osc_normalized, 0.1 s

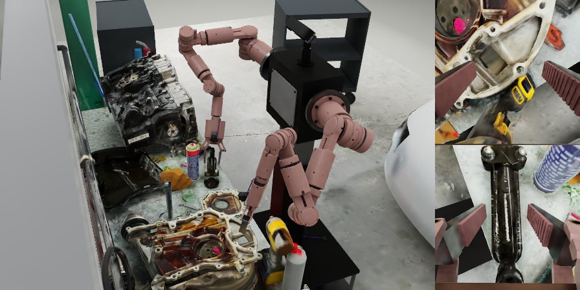R 317 -99 31, 28 51 -82, 92 -39 8, 56. L 389 451 165, 26 1 -96, -62 -77 -18, 81. Camera 860 1474 1263, -28 -78 -56, -94 34 0

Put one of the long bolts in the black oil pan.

[0.002, 0.004, 0.081, 0.000, 0.000, 0.000, -0.39, 0.002, -0.058, 0.071, -0.038, -0.001, -0.015, -0.02]
